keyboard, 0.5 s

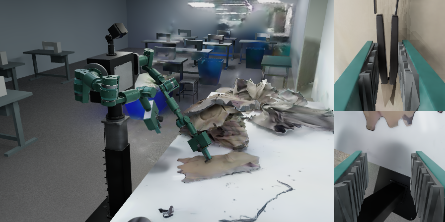R -48 683 1566, 32 87 37, -7 41 -91, 30. L 280 976 1757, 49 77 -41, -59 64 49, 15. Camera 1015, 0 34 94, 100 0 0

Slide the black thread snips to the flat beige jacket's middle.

R> x1 L> a2 r2 s5 z16
